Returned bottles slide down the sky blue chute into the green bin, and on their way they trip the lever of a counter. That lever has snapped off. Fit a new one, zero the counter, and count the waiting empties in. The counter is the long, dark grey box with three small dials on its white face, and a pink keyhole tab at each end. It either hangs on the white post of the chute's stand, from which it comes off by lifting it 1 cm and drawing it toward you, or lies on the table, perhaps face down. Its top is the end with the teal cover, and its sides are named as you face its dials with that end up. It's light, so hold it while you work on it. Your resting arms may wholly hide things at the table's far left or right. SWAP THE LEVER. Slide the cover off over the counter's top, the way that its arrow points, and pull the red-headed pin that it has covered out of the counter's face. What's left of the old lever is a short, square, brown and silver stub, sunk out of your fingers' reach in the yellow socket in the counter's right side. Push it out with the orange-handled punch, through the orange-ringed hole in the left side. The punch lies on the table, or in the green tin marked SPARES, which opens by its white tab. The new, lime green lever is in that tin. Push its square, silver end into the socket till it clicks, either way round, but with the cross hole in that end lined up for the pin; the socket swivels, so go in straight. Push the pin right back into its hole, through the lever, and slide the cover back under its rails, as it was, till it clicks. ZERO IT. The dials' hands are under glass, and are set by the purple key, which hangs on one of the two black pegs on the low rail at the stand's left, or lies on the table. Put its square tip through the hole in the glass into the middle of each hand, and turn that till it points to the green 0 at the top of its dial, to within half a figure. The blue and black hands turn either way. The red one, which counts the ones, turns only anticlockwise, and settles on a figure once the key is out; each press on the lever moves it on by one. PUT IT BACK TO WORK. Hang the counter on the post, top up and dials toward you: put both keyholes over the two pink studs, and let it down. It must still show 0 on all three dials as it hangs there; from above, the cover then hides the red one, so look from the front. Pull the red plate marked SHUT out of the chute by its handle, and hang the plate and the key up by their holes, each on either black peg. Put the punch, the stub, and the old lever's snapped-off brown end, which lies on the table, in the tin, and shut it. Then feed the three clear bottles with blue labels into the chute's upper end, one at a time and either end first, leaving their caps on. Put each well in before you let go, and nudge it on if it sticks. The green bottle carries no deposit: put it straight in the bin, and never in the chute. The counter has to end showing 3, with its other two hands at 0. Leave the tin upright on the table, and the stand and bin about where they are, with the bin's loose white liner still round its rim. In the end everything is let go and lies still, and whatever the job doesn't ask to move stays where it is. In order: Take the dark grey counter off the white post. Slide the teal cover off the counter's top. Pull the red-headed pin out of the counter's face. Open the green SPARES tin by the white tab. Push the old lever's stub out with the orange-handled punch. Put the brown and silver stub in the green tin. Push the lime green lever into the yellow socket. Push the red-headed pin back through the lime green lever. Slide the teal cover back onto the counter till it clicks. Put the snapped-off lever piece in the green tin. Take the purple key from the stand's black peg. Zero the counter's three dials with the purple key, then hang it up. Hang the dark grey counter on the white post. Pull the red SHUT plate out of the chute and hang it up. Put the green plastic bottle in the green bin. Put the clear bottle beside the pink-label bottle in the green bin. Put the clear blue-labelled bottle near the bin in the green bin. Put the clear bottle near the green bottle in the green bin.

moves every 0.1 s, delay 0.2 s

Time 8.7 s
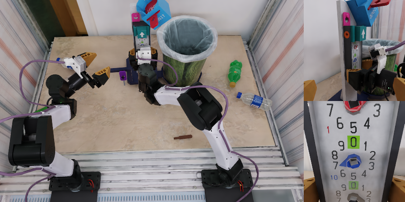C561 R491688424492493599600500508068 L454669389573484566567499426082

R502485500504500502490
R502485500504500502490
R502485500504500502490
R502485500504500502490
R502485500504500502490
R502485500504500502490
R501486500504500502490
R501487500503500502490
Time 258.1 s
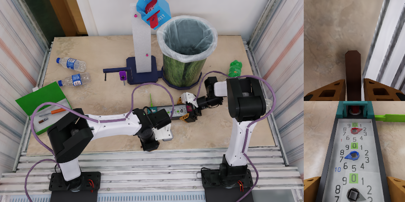C561 R532737369415551491489500599068 L497734328513599500531496405015

R477464498500503500490 L442467548519482489500
R463457497501504502490 L439469548520484490500
R450454495502504505490 L437470548521486492500
R443452498504504508490 L434471546521486493500
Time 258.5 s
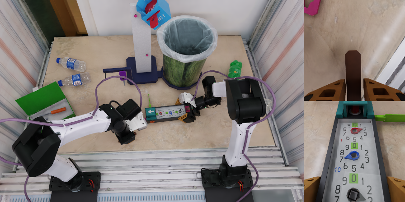C561 R529736367416554489489502599068 L473730336514599507553499415015

R439454504505506509490 L432472545521486495500
R437456510506507509490 L431472543521486496500
R436459513506508510490 L431473540521486496500
R435461515507508510490 L430472539521486496500
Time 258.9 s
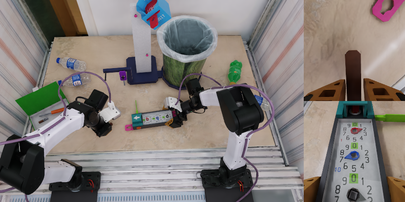C561 R513734360419557487488505599068 L447728344512598516571503430015

R442465512506506510490 L428473537522485497500
R447469509504504510490 L426472537523485499500
R458473511504504510490 L423473539525485501500
R464473515506503509490 L418473543526484503500
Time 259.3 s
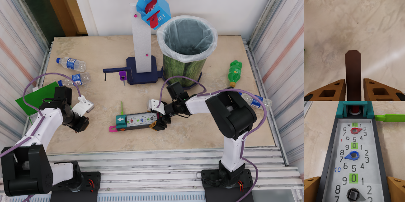C561 R496734356419558490491505599068 L422726348510597522587502451015

R474471519507503509490 L415475546527485506500
R480469520507503508490 L412474550529486509500
R485469519506503508490 L419476547528489511500
R486469519506502508490 L425477543526491513500
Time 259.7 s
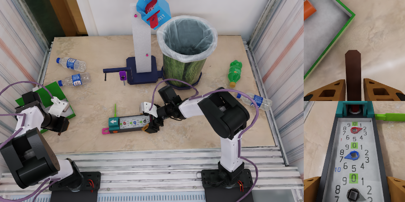C561 R489735355418557490492506599068 L401729347511596526597495475015

R487469519507502508490 L437474540524495514500
R487469519507502508490 L444472539523497515500
R487470517507501508490 L455468538522499516500
R489473512506500508490 L462467536520501517500
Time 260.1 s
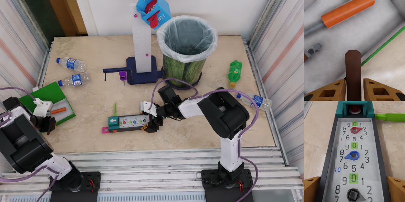C561 R488734356418557491494506600068 L387733349510594532599493489015

R492477508505499507490 L467466534519501517500
R496483504504499505490 L468466532518501517500
R497486501502498504490 L468466532518501516500
R497487500502498504490 L469467531517501516500
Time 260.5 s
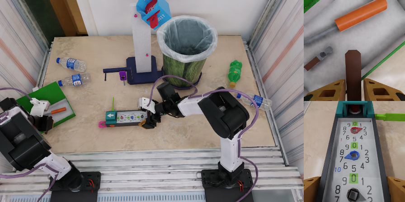C561 R486731359416555495495502600068 L384733351509593535599494490015

R497488499502498503490 L471468529517501515500
R498492498501498502490 L476473523514501513500
R499496498 L482480517511501511500
L486487514508500508500
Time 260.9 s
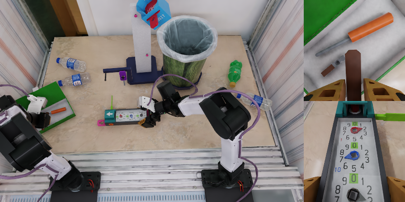C561 R485728359415552495494500600068 L380729355504591541599500489015

R501502499 L491493509505500505500
R501503499 L494497506503500503500
R501503499 L497498503
R501503499
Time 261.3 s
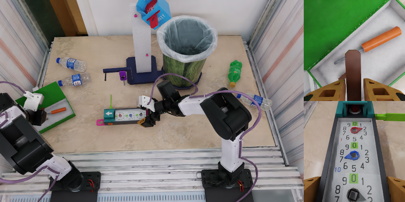C561 R485727359414551495494500600068 L377726358498588548599508489015

R501503499
R501503499
R501503499
R501503499
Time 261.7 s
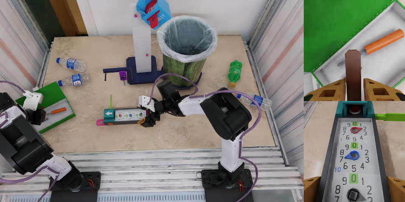C561 R485727359414551495494499600068 L376725359497587549599510489015

R501508499 L499506500
R501514499 L498511501
R501519500 L498517501
R501524500499500498490 L499524499
R501524499 L502525496
R502527499 L505529493497500497500
R502525499 L507529493497500497500
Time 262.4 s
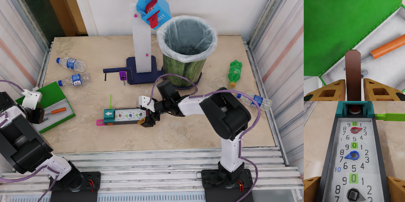C561 R485728360414551495493499600068 L374725361494585552599513489015

R502525500 L507530493496500496500
R502523498 L507527493496500496500
R502523498 L507526493496500496500
R502523497 L508526492496500496500
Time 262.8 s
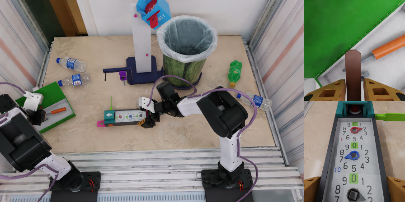C561 R485731360415552494493499600068 L374728361494585552598514489015

R503525497 L508528491495500495500
R504525497498501498490 L509528491495500495500
R504523497498501498490 L509525491495500495500
R504521496498501498490 L509522491496500496500
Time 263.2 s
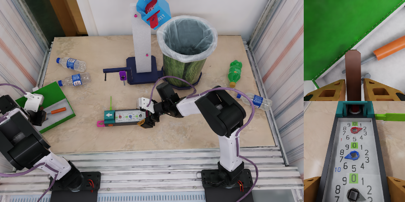C561 R484732360414551495493498600068 L373730361494585552598514489015

R505520495498501497490 L509521491496500496500
R505521495498501497490 L509521491496500496500
R505521496498501497490 L509520491495500495500
R506520495498501497490 L509520491495500495500
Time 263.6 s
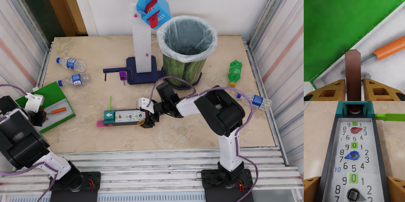C561 R484732361414551495493498600068 L373731361493585552598514489015

R505515496498501497490 L508517491496500496500
R503507499 L506511493497500497500
R501502501 L502504498
R501502501
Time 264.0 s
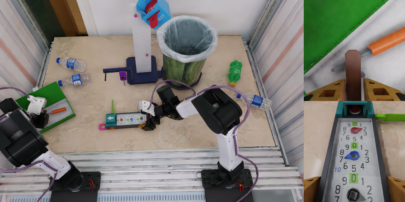C561 R485737359415552494493500600068 L376736359497587549599510489015

R501502501
R501502501
R501502501 L499498501
R501502501
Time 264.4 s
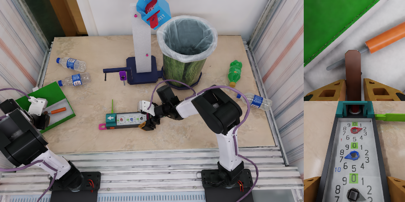C561 R485737359415552494493500600068 L376737358497587549599509489015

R501502501 L499498501
R501502501 L499498501
hold
R501502500
hold
R501502501500501499526 L499499501500500500514
R501502501500501499526 L499499501500500500511
R501502500500501499524 L499499501500500500507
R502503498
R502504497
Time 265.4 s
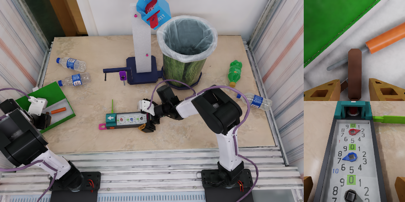C561 R485736360415552495493498600092 L376736359497587549599509489027

R502504496
R502504496
R512497494495500497500 L505491490498500498500
R523491491493500496500 L510481482496500496500
R532479491495499496500 L509471482494496494500
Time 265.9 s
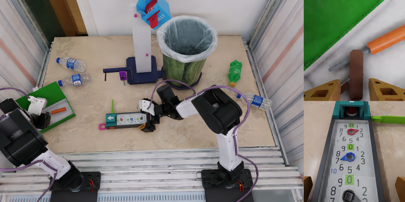C561 R485737360415552496494498600092 L376736359497587549599510489027

R536464495 L507462486494492494500
R543460501503498499500 L502462496488483493508
R550466501504498497500 L500468499481475491508
R562475503504501493500 L500468508476468490512
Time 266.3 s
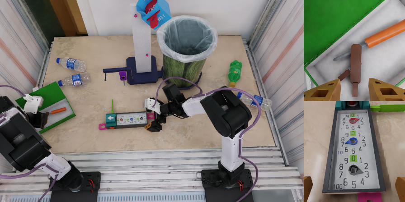C561 R494733361418557497497501600092 L375728357499589546600505492028

R569480504503503491500 L502472514473465489508
R569480507504504491500 L505477518472462488508
R566480509504505491500 L506479519473460489500
R555480511505505492500 L506486517476463492500
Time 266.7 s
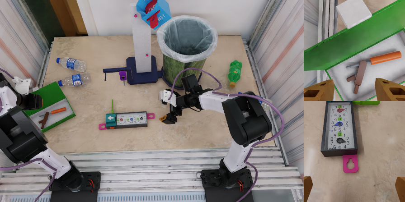C561 R513725367421561506504495600092 L372713368496594534599499515042

R546476516506505494500 L505492515478468494500
R533475515507503495500 L503498508482476498500
R525477513506501496500 L500501505486483500500
R514481506505499498500 L501503495489489501500
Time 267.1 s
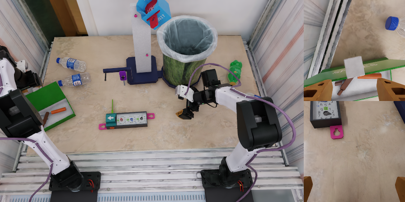C561 R531722372427567516513491599092 L371706382497598521590494543045

R507484502503499499500 L502503490491492502500
R503486500 L502505488491495502500
R501486500 L502505489492496502500
R501485501503499500500 L502504490493497503500
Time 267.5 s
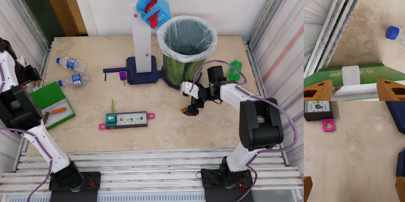C561 R535720375429568518514488598092 L370705385497599516586495551045

R501485501503499500500 L502504491493498503500
R501486502503499500500 L502504492494498502500
R501490502 L501504494496499501500
R501496500 L500503496
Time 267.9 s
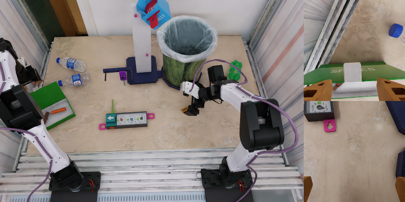C561 R535718375429568519513487598092 L371706384495599513585497553045

L499502498
L500502499
L501502499
L501502499
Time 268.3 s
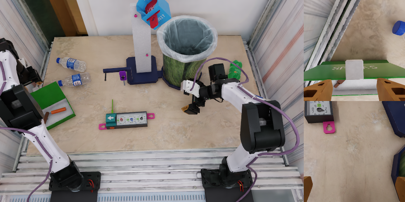C561 R536716375430568519512486598092 L371706383494599510584500554045

hold
hold
hold
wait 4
L499499502
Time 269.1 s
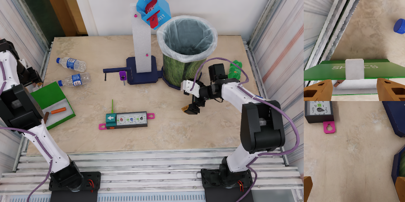C561 R536716375430568519512486598092 L371707382494599509584500554045

L499499502
L500503499494500496500
L501507497487500493500
L496509504488500493500
L495509507490500494500
L497507503493499496500
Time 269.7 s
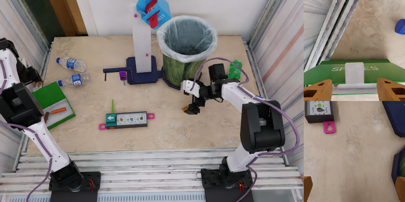C561 R536716375430568519513486598092 L370708384497600505584500554045

L499505501495500497500
L501509497497500498500
L501513498500500499500
L501515498502500500500
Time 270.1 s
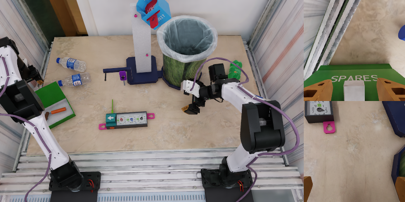C561 R536716375430568519513486598092 L369712387500600499584501554045

L500511500505500502500
L502491501512500507500
L505474497518500510500
L508466491521500512500
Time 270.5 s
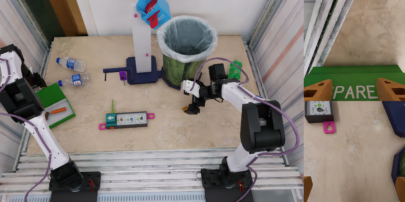C561 R536716375430568519513486598092 L371723383504600492584501554045

L508466491524500514500
L509476490524500514500
L510484490523500514500
L510491492523500514500
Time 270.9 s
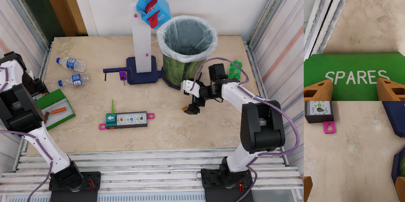C561 R536716375430568519513486598092 L376718374497600504584500554045

L508493494523500514500
L505496497524499515500
L503499499525499515500
L500503502525498516500
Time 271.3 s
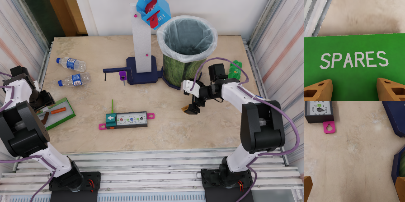C561 R536716375430568519513486598093 L383721363490598517585499553045

L498504505525498516500
L496505509524498515500
L494505511523498514500
L493503512519498512500
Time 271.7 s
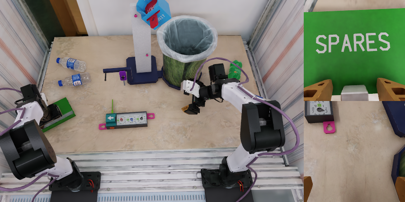C561 R536716375430568519513486598093 L389729355482594530585499553045

L493501511515499510500
L493501512512499508500
L493506510508499505500
L493506510506499504500
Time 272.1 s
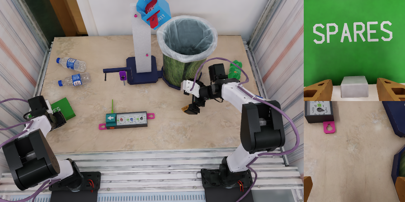C561 R536716375430568519513486598093 L390734353475589539585500553045

L493504511506499503500
L493503512506499503500
L493503512506499503500
L494503512506499503500
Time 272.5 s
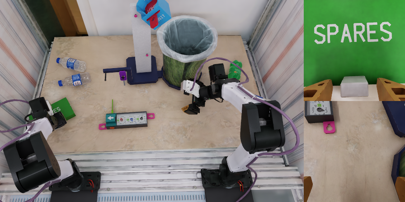C561 R536716375430568519513486598093 L390734353474587541585501553045

L494503512506499503500
L493502512506499503500
L493502511506499503500
L493503511506499503500
L493503512506499503500
L494503512506499503500
L493502512506499503500
L493502511506499503500
L496494506503499502500
L499485500500499500500
L502474504500500500500
L505463508500501500500
L517450523502503501500
L529445532502504500500
L544448536500506499500
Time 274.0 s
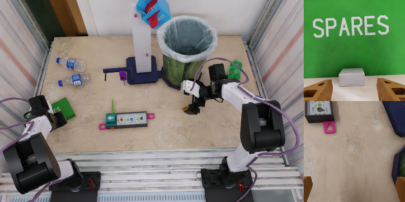C561 R536716375430568519513486598093 L392731353476590537586501552045

L557448541500509497500
L561456538497509497500
L560462531493508499500
L560467528492507500500
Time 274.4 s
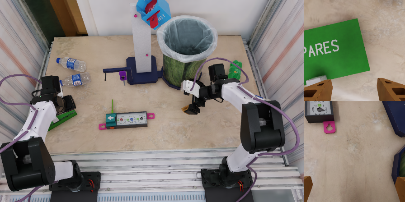C561 R536716375430568519513486598093 L408716366482590540592500540046

L561467529493507501500
L561471530495507501500
L562473531496506502500
L562477534498505501500
